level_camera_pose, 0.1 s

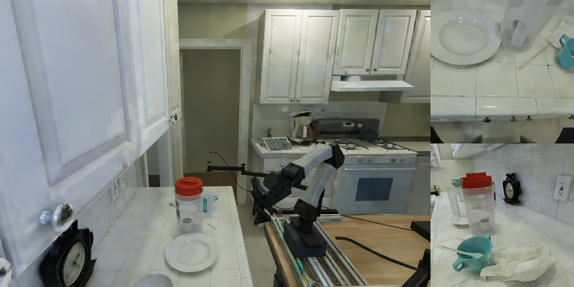R 173 551 829, -72 67 15, 2 -20 98, 52. Camera 871, 0 26 97, 100 0 0
R543638457428567515502480598052

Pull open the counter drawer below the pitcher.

R544645456424563514503482598051
